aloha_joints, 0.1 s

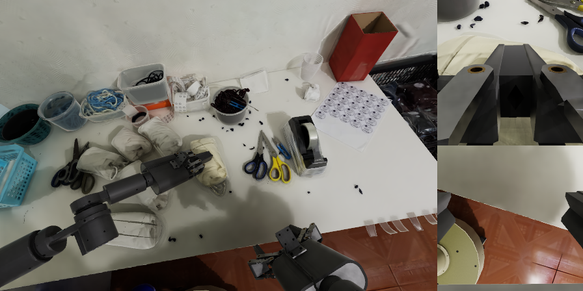R joints -34 63 55 -112 57 113 23, 448 -227 154, 32 20 -93, 52 -85 0, 76. L joints -131 -97 153 -60 -16 32 -20, 681 -34 80, 60 -60 -54, -71 -71 0, 0. Camera 415 -149 651, 47 12 -87, 9 -99 -9
[-2.293, -1.687, 2.668, -1.051, -0.284, 0.556, -0.354, 0.00, -0.598, 1.107, 0.965, -1.952, 0.991, 1.971, 0.403, 0.98]

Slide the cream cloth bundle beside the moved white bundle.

[-2.263, -1.678, 2.611, -1.114, -0.351, 0.604, -0.221, 0.00, -0.598, 1.107, 0.965, -1.952, 0.991, 1.971, 0.403, 1.00]
